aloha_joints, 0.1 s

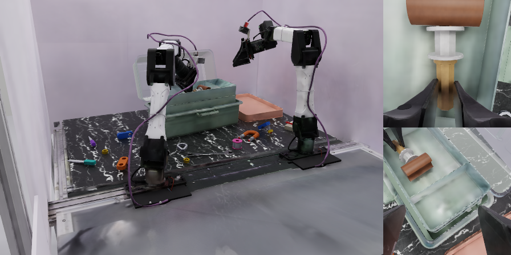R joints -8 100 100 -41 -63 -38, 439 -224 301, 46 83 -31, 88 -48 0, 89. L joints -27 128 130 -63 31 41, 430 10 182, 15 -65 -75, -97 -23 1, 19. Camera -919 553 583, 86 -35 -37, -38 -93 0
[-0.473, 2.226, 2.277, -1.098, 0.536, 0.716, 0.21, -0.142, 1.747, 1.745, -0.723, -1.099, -0.670, 0.99]

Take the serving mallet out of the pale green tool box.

[-0.456, 2.076, 2.159, -0.993, 0.536, 0.682, 0.00, -0.098, 1.612, 1.536, -0.450, -0.791, -0.315, 0.99]
